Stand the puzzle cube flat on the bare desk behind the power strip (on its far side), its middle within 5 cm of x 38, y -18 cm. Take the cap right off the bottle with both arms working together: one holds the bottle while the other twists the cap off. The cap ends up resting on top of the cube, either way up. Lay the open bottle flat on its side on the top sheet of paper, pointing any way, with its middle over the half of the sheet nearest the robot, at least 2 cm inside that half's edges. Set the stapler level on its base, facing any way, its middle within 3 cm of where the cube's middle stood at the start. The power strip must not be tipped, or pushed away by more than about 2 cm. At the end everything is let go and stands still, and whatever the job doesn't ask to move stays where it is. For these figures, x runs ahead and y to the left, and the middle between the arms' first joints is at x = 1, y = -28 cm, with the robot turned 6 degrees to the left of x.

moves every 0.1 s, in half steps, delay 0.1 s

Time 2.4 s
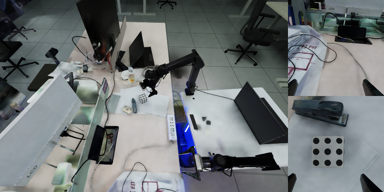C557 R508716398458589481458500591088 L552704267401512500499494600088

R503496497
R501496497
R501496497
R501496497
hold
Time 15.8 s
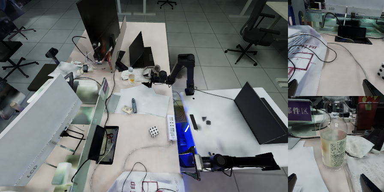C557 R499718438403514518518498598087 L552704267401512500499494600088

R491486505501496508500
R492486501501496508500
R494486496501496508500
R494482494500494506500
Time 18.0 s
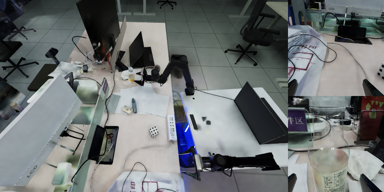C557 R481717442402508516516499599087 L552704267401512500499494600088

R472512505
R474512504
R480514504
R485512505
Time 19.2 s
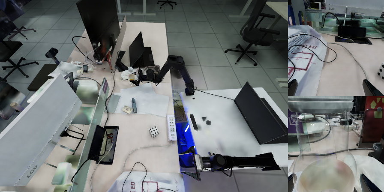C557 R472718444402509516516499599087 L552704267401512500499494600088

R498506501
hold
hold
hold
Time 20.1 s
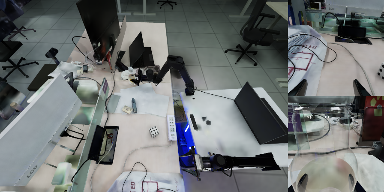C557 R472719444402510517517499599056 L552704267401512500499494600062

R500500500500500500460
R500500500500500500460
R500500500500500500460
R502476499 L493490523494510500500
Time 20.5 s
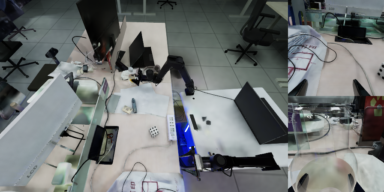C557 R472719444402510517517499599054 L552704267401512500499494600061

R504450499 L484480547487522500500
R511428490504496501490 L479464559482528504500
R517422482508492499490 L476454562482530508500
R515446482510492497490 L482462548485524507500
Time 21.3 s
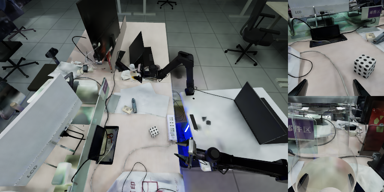C557 R477703438401512509508490599054 L546698287406517529531511595061

R531494458522482495490 L479470559482528504500
R526492464518484496490 L485470549487524504500
R526492464518484498490 L485470551487526506500
R531496460520482498490 L480472561482530504500
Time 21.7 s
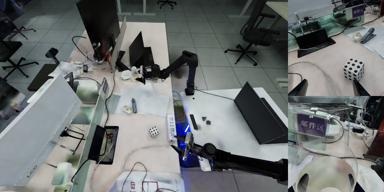C557 R482702432401514502499481598054 L543694295411519540544519588061

R524496465516484499490 L485474551487526504500
R524494465518482498490 L485474551487526504500
R531496460520480496490 L482476561482530502500
R526496464516484497490 L486480549486524502500
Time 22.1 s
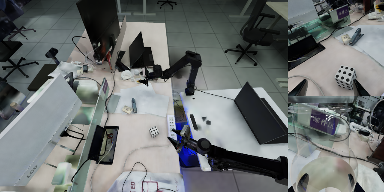C557 R487702426402518494488470595054 L539690307420523555559527576061

R525498462518484498490 L487484551486526502500
R533500460520482498490 L482482561481530500500
R525496467516484497490 L489482550485524501500
R526498464518484496490 L491486549484526501500
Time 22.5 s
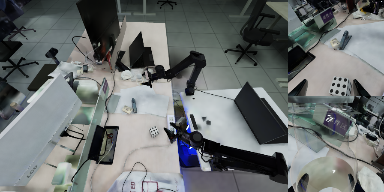C557 R493702419403521486478460589054 L536686317430529565571534561061

R532500458522482495490 L484486560481530500500
R527498466516484497490 L488486548486526502500
R527500466516482497490 L491488549486526502500
R533502460520480496490 L486486561481532500500
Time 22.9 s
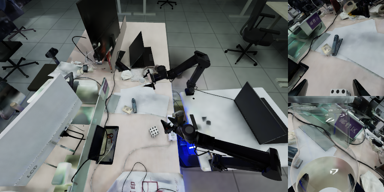C557 R497702413405525480470453583054 L533684326439534572579539547061

R526500464516484497490 L490486547485526501500
R526502464518484496490 L492490547485526501500
R533504460520482496490 L488488559483532499500
R528502470516486497490 L493490549487526500500
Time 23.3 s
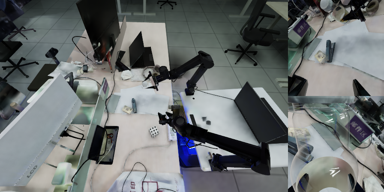C557 R503702406409531473459445573054 L529681338453543577586544527061

R528504470518484496490 L497494547485526499500
R532504462520482496490 L490490558481532500500
R525502469516484497490 L493492544487526498500
R523502474515488495490 L497498537487524498500
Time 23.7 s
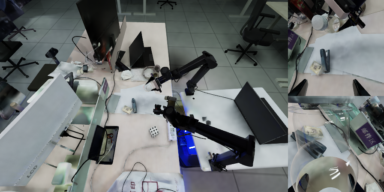C557 R508702400413537467451439562054 L526679348467550580588546508061

R523500474514488498490 L496492539487524498500
R522496472514486498490 L499492540489524499500
R517498480510490499490 L504498530491520497500
R512498486508492499490 L503498522491516499500
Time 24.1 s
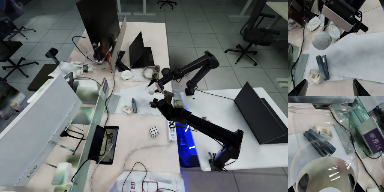C557 R512703395416542464445436553054 L524678355476556579589546494061

R509496489506494500490 L502496520493514498500
R509494489506494500490 L504496518495512497500
R507494489507494502490 L505496515497510497500
R505494490505496503490 L504496513497510497500
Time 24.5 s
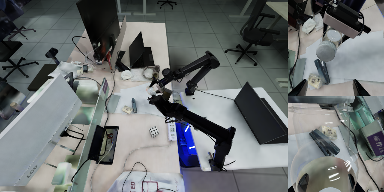C557 R514703393419545463442434548054 L522678360483560578588545485061

R506494492504496501490 L504494513497510499500
R508494491504496501490 L504496513495510497500
R504494494 L508496510497508499500
R501494496 L509500503499506498500
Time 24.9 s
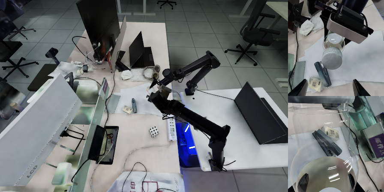C557 R516703391420546462440433545054 L521677362486562577587545479061

R499494498 L508498499
R499494498 L508498499
R499492498 L506498500
R499492498 L506498500
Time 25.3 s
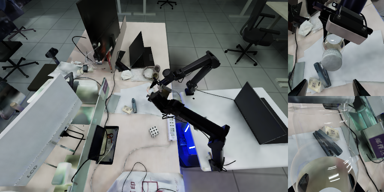C557 R516703391420547462440433544054 L522677362487563577587545478061

R499494498 L506498498
L502498499
hold
hold
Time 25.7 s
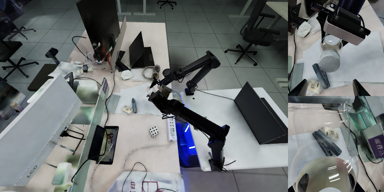C557 R516703391420546462441433544054 L523678363488562577587544477061

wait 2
L494512519
L488524533
L485532539
L487524525
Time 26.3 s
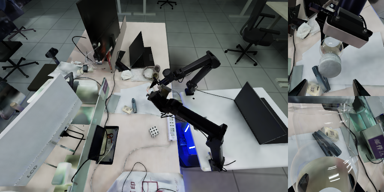C557 R516703391420546462441433544054 L522680366490562578587544476061

L487514519
L488512521
L490514522
L493514517
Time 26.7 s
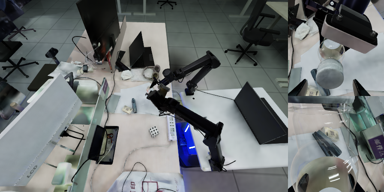C557 R516703391420546462441433544054 L521684370490562578587544476061

L492510513
L492510513
L492512515
L492512515
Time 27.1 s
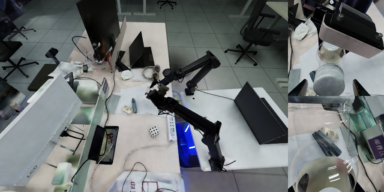C557 R516703391420546462441433544054 L520686372490562578587544476061

L492508509
L493502504
L494500502
L494502502
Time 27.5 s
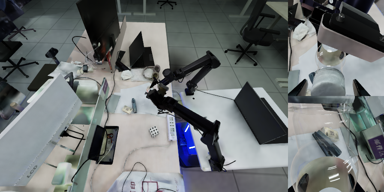C557 R516703391420546462441433544054 L520687374490562578587544476061

L494502502
L494502502
L496502501
hold
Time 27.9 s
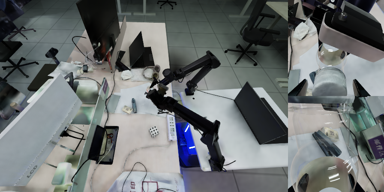C557 R516703391420546462441433544054 L519687374489562577587544477061

hold
hold
hold
L500500500500500500460
L500500500500500500460
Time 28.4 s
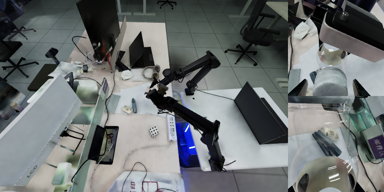C557 R516703391420546462441433544054 L519687374488562577587544477061

L500500500500500500460
L500500500500500500460
L500500500500500500460
L500500500500500500460
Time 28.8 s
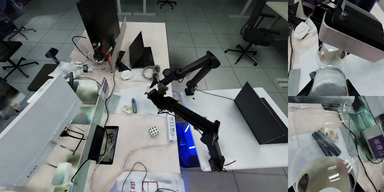C557 R516703391420546462441433544054 L519687374488563577587544477041

L500500500504478473490
L500500500508458447490
L500500500512438420490
L500500500514426407490
L499500498516420400490
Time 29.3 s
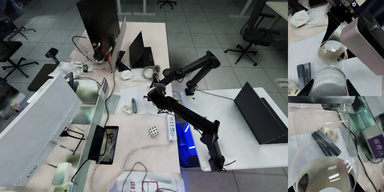C557 R516702391419546462441433545054 L519687374489563577599512505041

L499500498517418398490
L499500498517418398490
L499500498517418398490
L499498496514438420490
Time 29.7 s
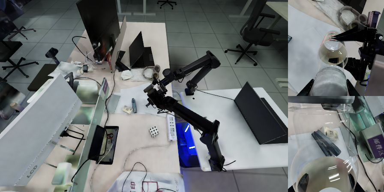C557 R516702391419546463441433545054 L519687374489563577572452550041

L498498494509456444490
L499494492505466458490
R501498496 L498494488505468463490
R501498496 L499492485503480478490
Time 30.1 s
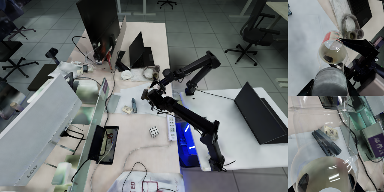C557 R516703392419546463441433545054 L519687373490563577534429562041

R501498496 L501488483501490491490
L499488484
L498488482
R499504504 L498488480
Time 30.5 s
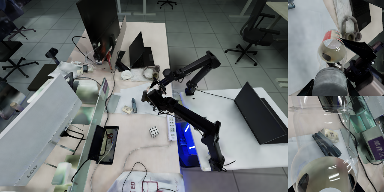C557 R516702390420545461441433544054 L520686372490563577524426563041

R500504506 L498488480
R500504506 L497492484
R500504506 L496494489
R499504504 L497496490
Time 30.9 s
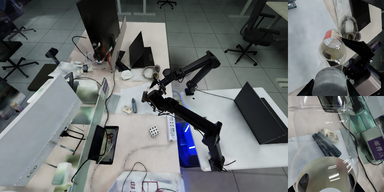C557 R516702390420545461441433544054 L520684370490562577524426563041

R499504504 L498496492
R499502504 L498496492
L498496492
L498496492
L497498497
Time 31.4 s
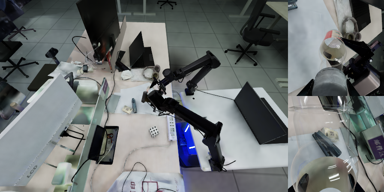C557 R516702391420546462441433544054 L520684369489563577524426563041

hold
hold
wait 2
R506506498505500490490 L505490482497500499490
R514512498510500480490 L508480460
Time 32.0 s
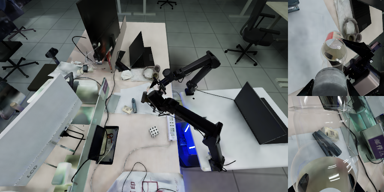C557 R516703391420547462440433544054 L519684369488563577524427564041

R520522498517500469490 L506496441485500499490
R525530498521500462490 L504516436476500497490
R529534499524500458490 L505542437469498495490
R532534502524502458490 L504550442467498494490
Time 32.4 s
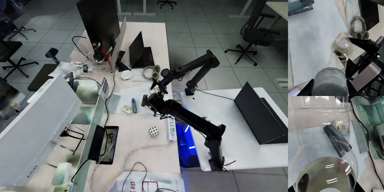C557 R519705390431564467428441537054 L520683358488571570523434571041

R534534501524502458490 L500552443467498496490
R534532501522502459490 L500552443467498496490
R535532503522502459490 L500554443465498495490
R535530503524502458490 L502558442464496493490
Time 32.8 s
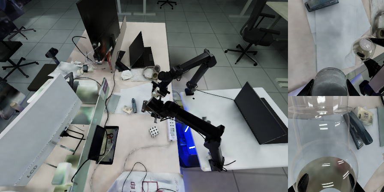C557 R524709389449583477415456529054 L519691347487583554521449584041

R535530503524502458490 L502556442467496494490
R537530505524502458490 L500552441467496494490
R537532505524502458490 L499552439467498494490
R537534505524502458490 L502554441465498495490
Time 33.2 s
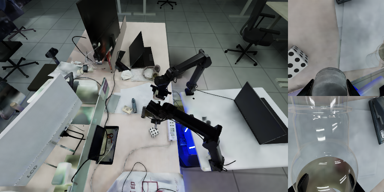C557 R528714388471595489406474524054 L519699337488593535518468593041

R537542505524502458490 L502554441465496495490
R538546507523502461490 L503552444467496494490
R530532507517502474490 L504536461477498495490
R521528508511502484490 L503526472484498497490
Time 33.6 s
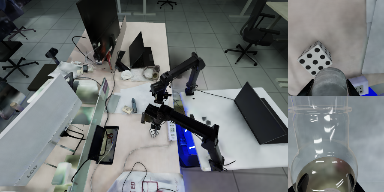C557 R533721387492600500403492522054 L519707328489598517517485597041

R515530506509500489490 L504522480488498496490
R513534506507500489490 L502520480491498497490
R513530506507500489490 L503518482491498497490
R513524506506500492490 L503516484491498497490
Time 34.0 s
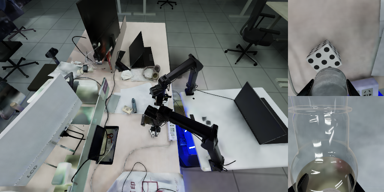C557 R535727387500600504402499522054 L519710323490599510516492598041

R513522506506500492490 L503514489492500496490
R511512507504500494490 L503514491494500496490
R511512507504500494490 L504512494
R511514507505502496490 L504508494
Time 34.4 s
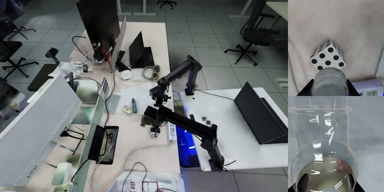C557 R535730387501600505402500521054 L519711322490599507516495599041

R511518507505500496490 L504508494
R509516508505500496490 L504508494
R508510506 L504508494
R508506506 L505506496
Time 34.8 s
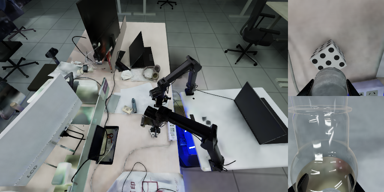C557 R535732387501600506402500522054 L519711322490599507516495599041

R509504508 L503506497
R509504508
R509504508
R509504508
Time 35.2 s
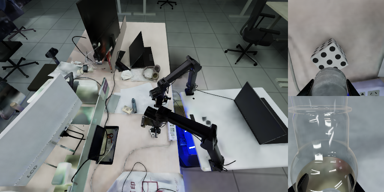C557 R535732387501600506402500522054 L519712322491599506516496599041

R508504506
R508502506
R507502502
R504500501
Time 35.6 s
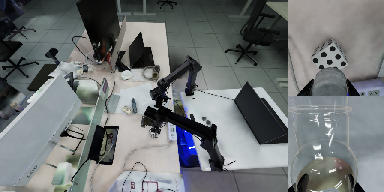C557 R536732388502600508402501522054 L519712321491599506516496599041

hold
hold
hold
hold
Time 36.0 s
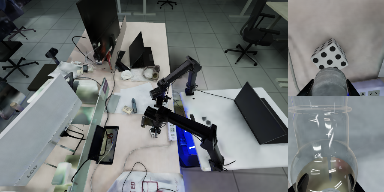C557 R536733388503600508402501522054 L519712321491599506516496599041

R499500498498500501535 L500518500495500491490
R499498498498500501535 L499538498490500482490
R499468498498500501527 L503544495490500482490
R498438501500500500508 L503536495492500490490
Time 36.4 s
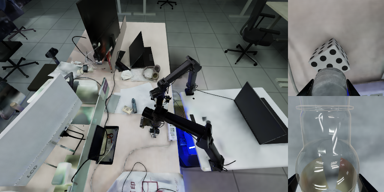C557 R536733388503600508402502522079 L519716322496600503516498599041

R500440500 L499518498
R484448501497496503500 L498514501
R465450501495490504500 L498514501
R453450498494488506500 L499512503
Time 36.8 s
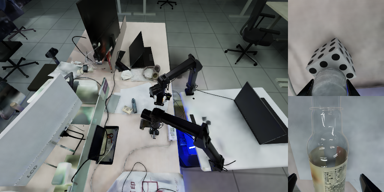C557 R533721387502600506402500521086 L520722321502600499515501599041

R447474498491482505500 L497508503
R436494498489478506500 L496504501
R425502495488478508500 L496502501
R446500495490484509500
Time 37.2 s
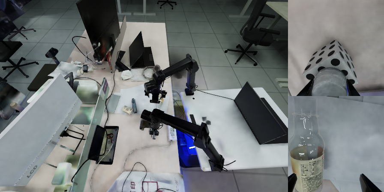C557 R524717387498600501401498513086 L519724321501600499515501599041

R446498495490484509500
R433498495489480510500
R422500492487478511500
R446500497492484509500
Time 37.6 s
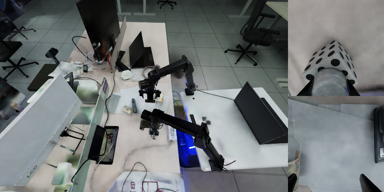C557 R512717386493600494400494503086 L519725321501600499515501599041

R448498494490482509500
R436496491489480510500
R433498495489482510500
R449500498492484507500
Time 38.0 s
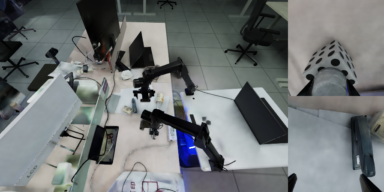C557 R498717385488598486401487492086 L519725321501600499515501599041

R461498496492486507500
R467498494493488504500
R469496495493490504500
R478498497495492504500
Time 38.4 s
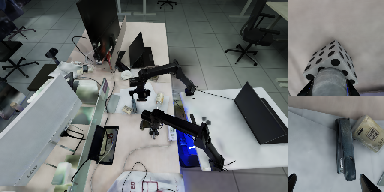C557 R490718384486597481402483486086 L519725321501600499515501599041

R481498500497494503500
R483496499497494503500
R484498497497494503500
R485498499495494504500
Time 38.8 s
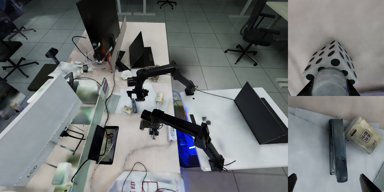C557 R487718384486597479403482483086 L519725321501600499515501599041

R483498499495494504500
R489496499
R496496499
R497496499
